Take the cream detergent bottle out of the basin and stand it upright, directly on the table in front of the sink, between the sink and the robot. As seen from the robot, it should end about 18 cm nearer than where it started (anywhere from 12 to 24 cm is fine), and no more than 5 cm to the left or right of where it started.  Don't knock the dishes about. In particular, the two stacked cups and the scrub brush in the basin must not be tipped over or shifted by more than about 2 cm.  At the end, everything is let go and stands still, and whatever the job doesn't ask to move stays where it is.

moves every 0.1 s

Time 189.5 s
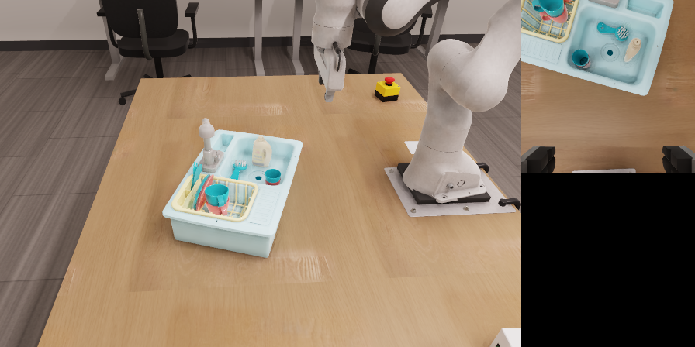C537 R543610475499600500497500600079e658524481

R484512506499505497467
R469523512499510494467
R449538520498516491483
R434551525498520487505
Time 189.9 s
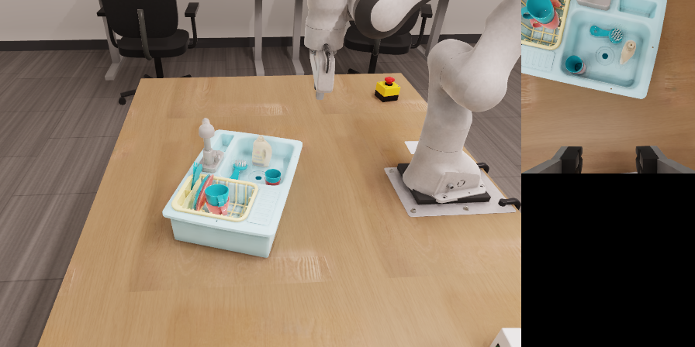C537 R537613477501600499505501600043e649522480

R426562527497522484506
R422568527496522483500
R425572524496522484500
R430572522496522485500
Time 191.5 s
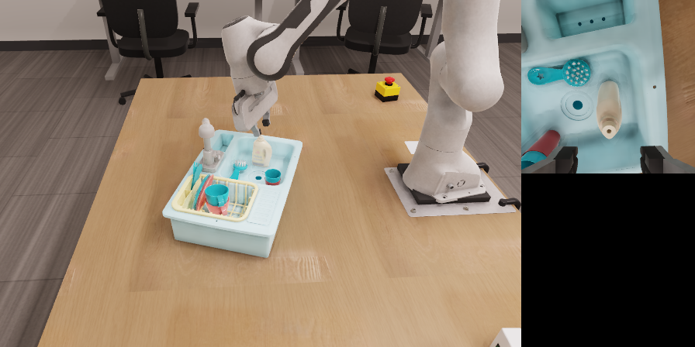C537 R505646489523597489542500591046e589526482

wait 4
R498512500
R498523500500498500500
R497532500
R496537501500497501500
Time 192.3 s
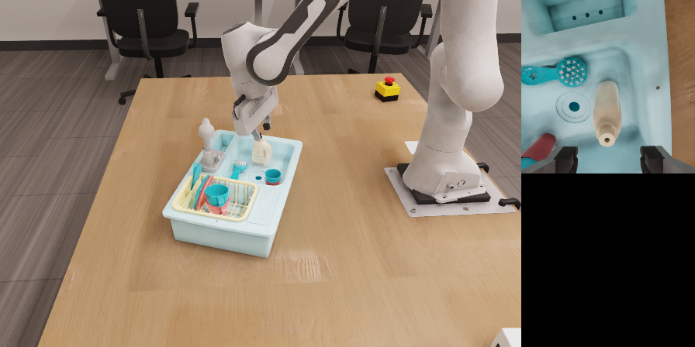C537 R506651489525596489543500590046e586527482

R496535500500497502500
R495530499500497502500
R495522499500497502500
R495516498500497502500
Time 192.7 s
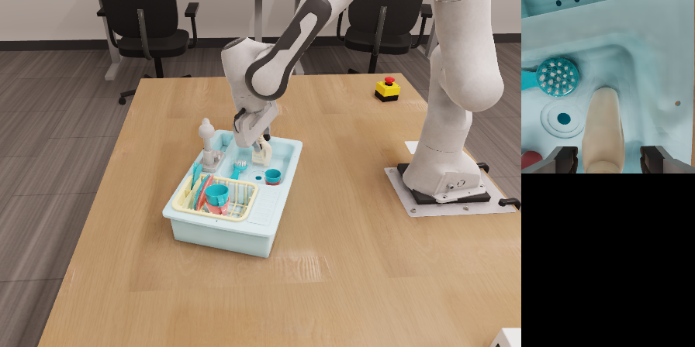C537 R506659490526596489542499591046e581531482

R495510498500498503500
R495505497499498503500
R496503497499498503500
R496502497499497503500
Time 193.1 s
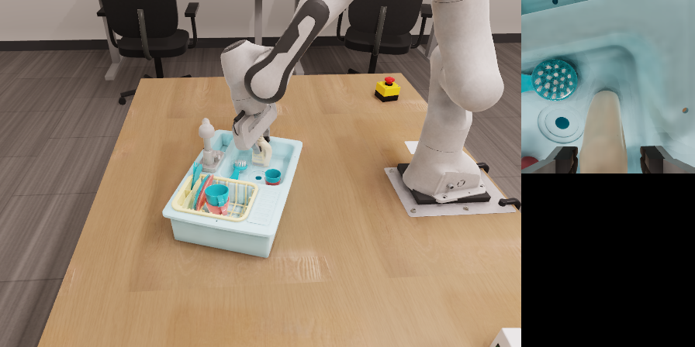C537 R506661490526596489542499591046e580531482

R496502497500497503495
R497502497500497503495
R498502497500498502493
R500502498500499501493
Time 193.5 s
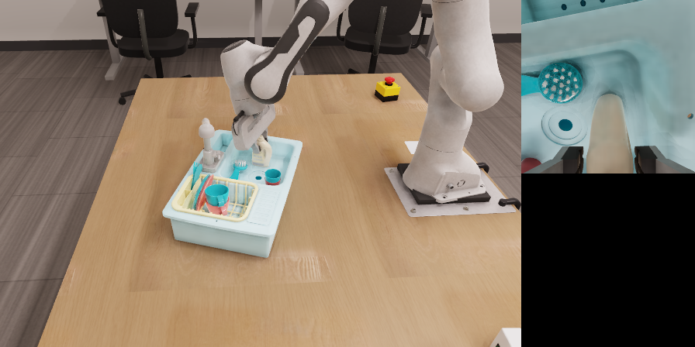C537 R505661489524596489541500591034e580531482

R501502499500499501495
R501501500500500500493
R502501500500500500495
R502501500500500500493
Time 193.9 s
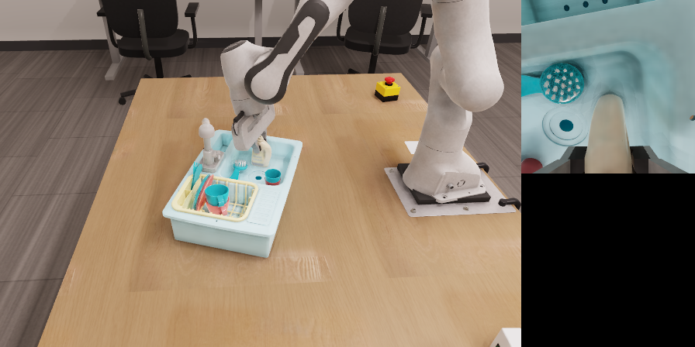C537 R504661489524597489540500592029e580531482

R502501500500500500506
R502501500
R502501500
R502493500
R502485500
R502470500
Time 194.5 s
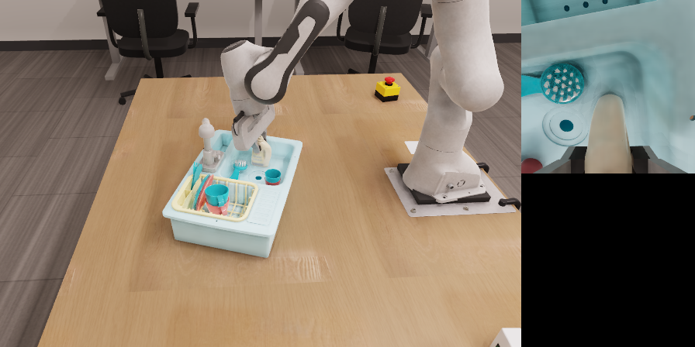C537 R504661489524597490540500592029e580531482

R502455500
R508439500
R513427501
R523431503
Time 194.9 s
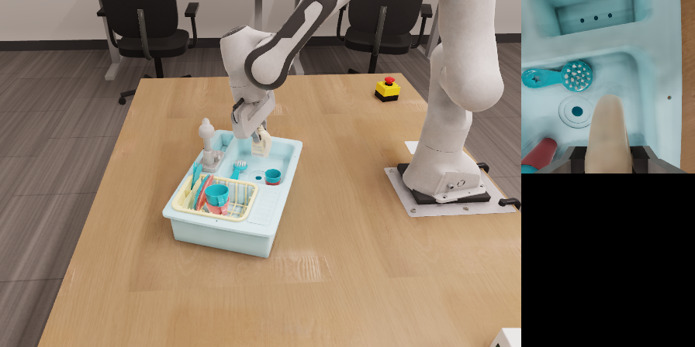C537 R504649488523597488540502592029e587527482

R532441505
R531460507
R525476508503501499500
R517485508503501498500
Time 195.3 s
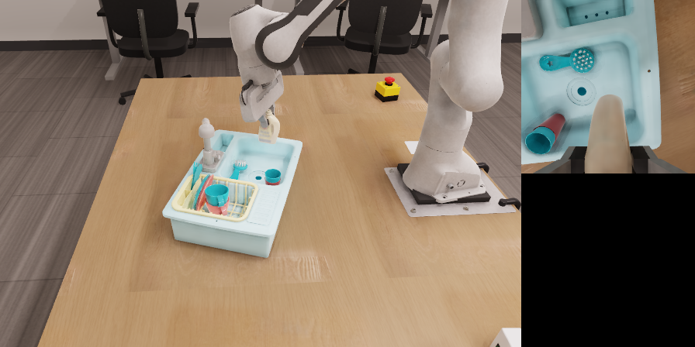C537 R510639488522597487540504592029e597523482

R511490508503500498500
R508490508503500498500
R506489507503500498500
R506489507503500498500
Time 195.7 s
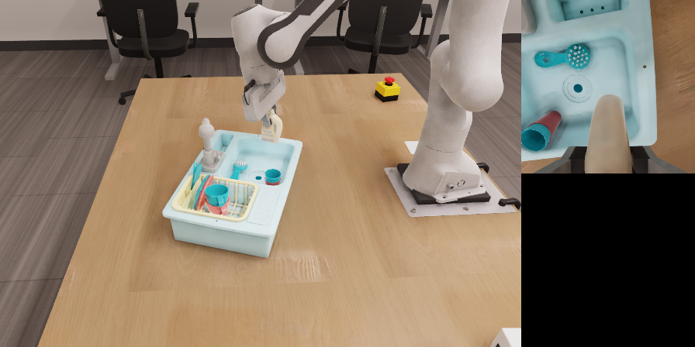C537 R511639489523596487540502592029e598522482

R504490504
R502492501
R501496499
hold
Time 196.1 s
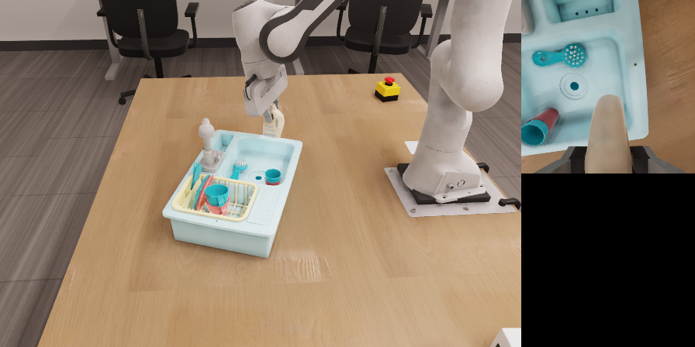C537 R512636490524596489540501592029e600521482

R500503498
R500503498
R499503498
R499503499
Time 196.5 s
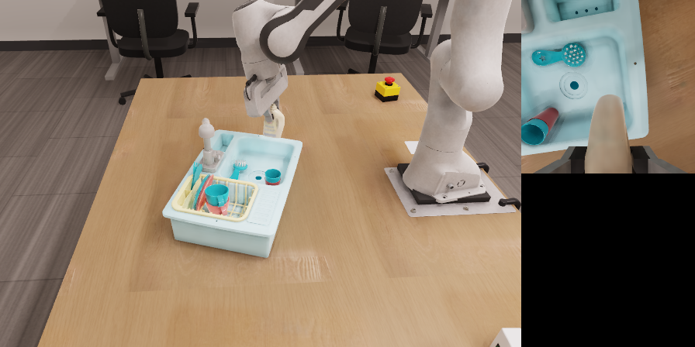C537 R513636490524596489540500592029e600521482

R499503499
R498502500
R498502501
R498502501
R498502501
R515502502500498501500
R532502503500497501500
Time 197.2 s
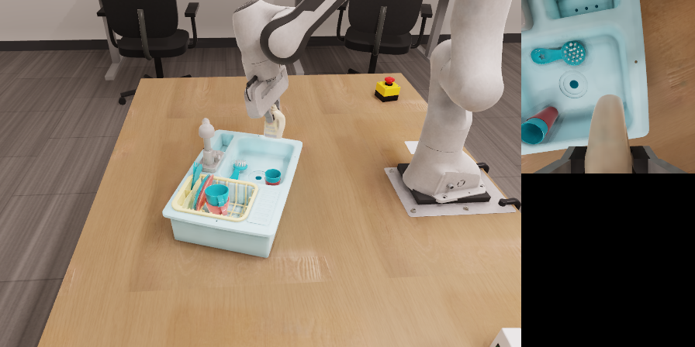C537 R514637490525596489540500592029e601521482

R555501505500494501500
R572497505500492502500
R582492505499491503500
R587490505498490505500
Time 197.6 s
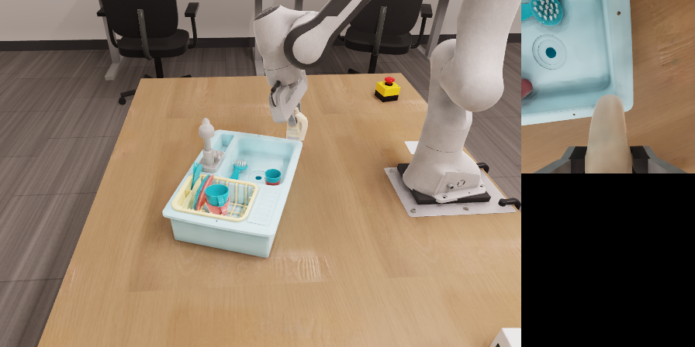C537 R531639491529595492535497594029e611519482

R577505504498490506500
R566522504498490506500
R544544503498492505500
R525559503499493504500
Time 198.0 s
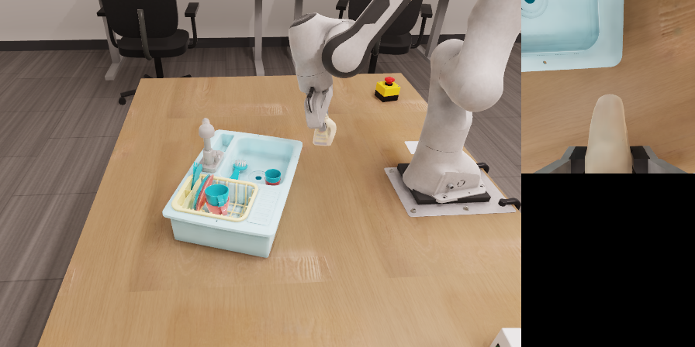C537 R549646491526596493528499596029e623518482

R510563504499495502500
R502563506499496500500
R498557506499497499500
R496551505
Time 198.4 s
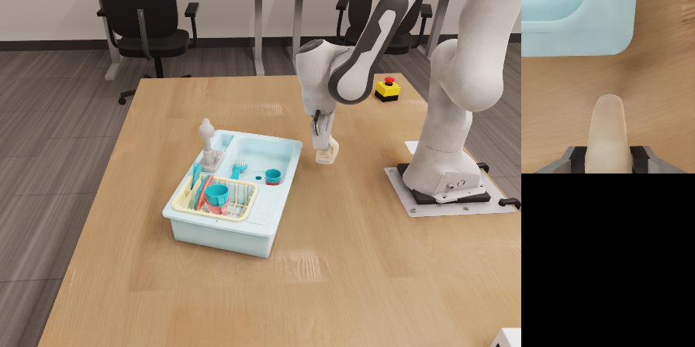C537 R552662492525597495524498597029e610519482

R495540503
R493530502
R492518501
R492510500
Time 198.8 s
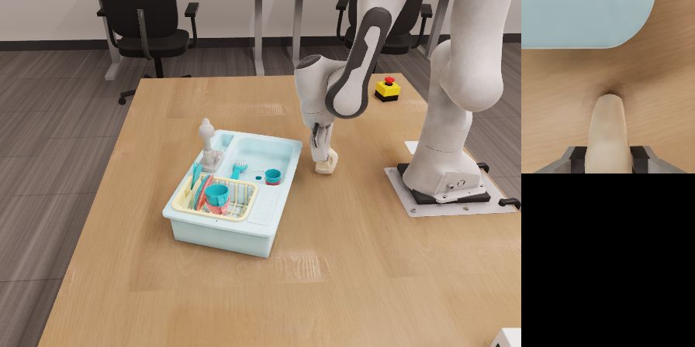C537 R553670493526596496524498597029e599522483

R493505499
R494503498497500501500
R494503498497500501500
R495503498
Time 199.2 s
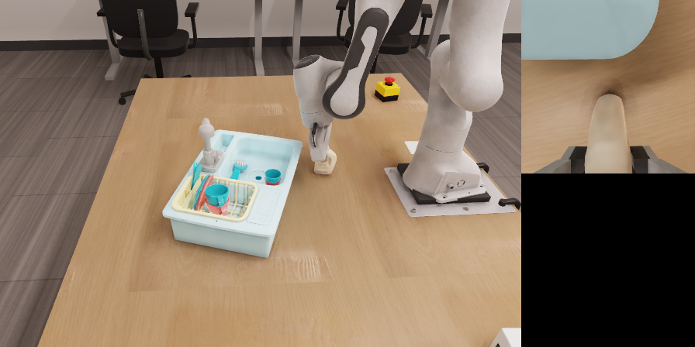C537 R551670493525597494524499597029e598522483

R496504499
R498504499
R500503500
hold
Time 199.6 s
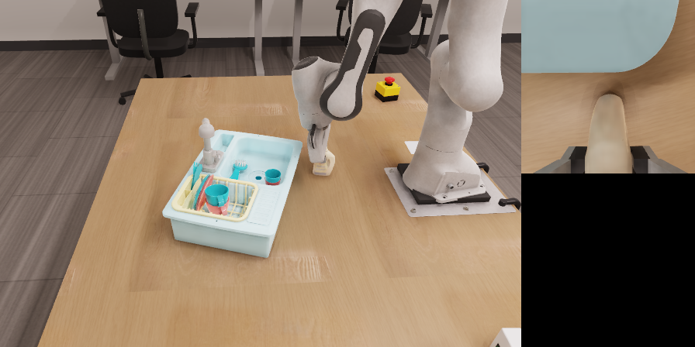C537 R551671492525597494523500597029e597523483

hold
hold
hold
R501499501500500500540
R501499501500500500540
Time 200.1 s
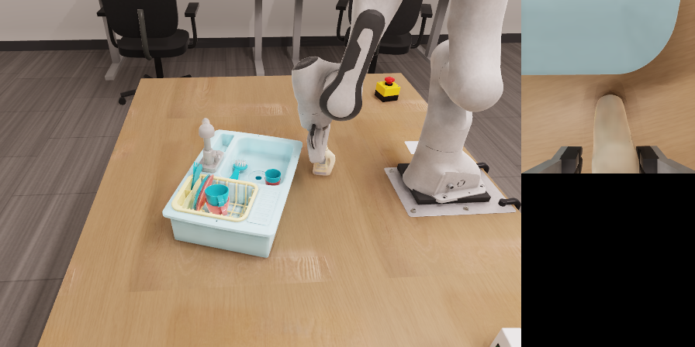C537 R551671492525597494523500597050e597523483

R501499501500500500539
R501499501500500500517
R501485501500500500505
R501472501
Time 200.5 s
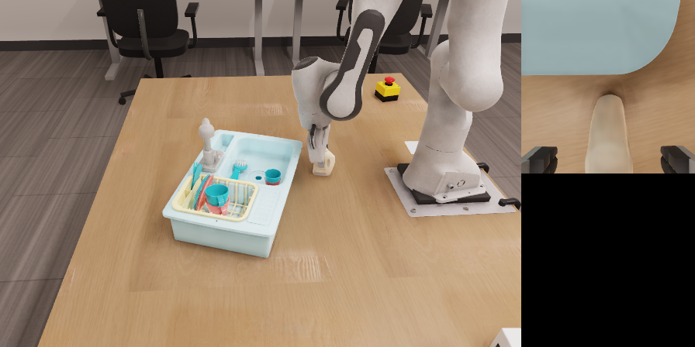C537 R550671492525596494523500597076e598522483

R501451501
R502431501
R503423502
R506422504
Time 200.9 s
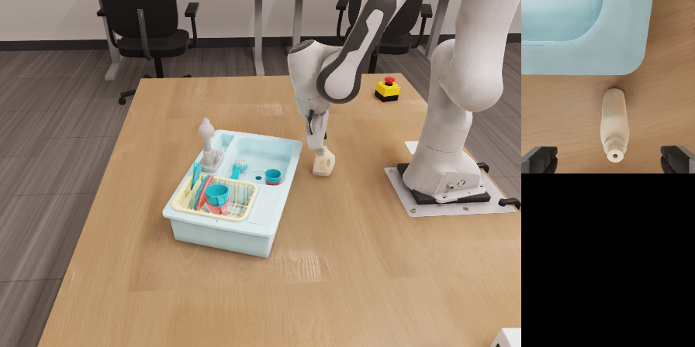C537 R548658491527596491522503597076e609519482

R509443505503501502500
R511464505504502501500
R512482505504502500500
R513493505504501499500
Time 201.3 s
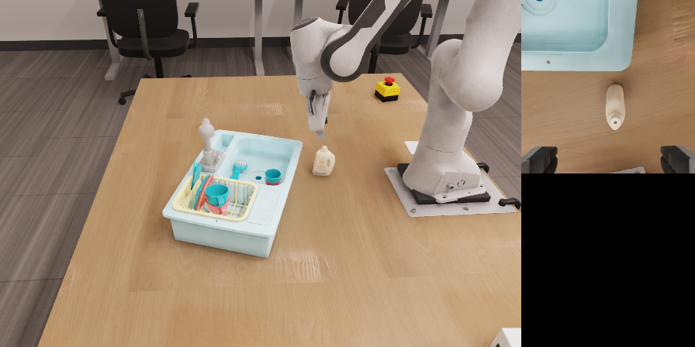C537 R548647491524597490523504597076e623517482

R513496505504501498500
R512496506504501498500
R509495505504501499500
R506494503
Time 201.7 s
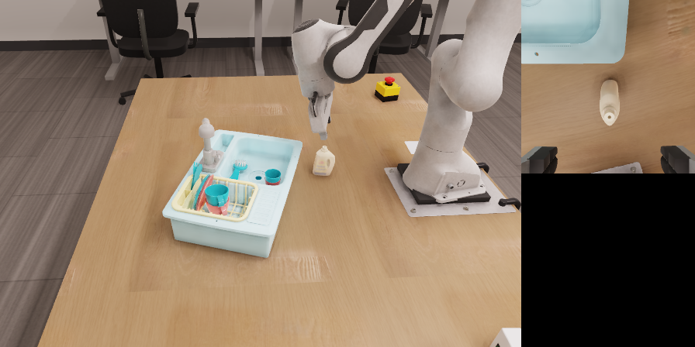C537 R550647492526596493523500597076e623517482

R504494502
R503495500
R501497500
hold
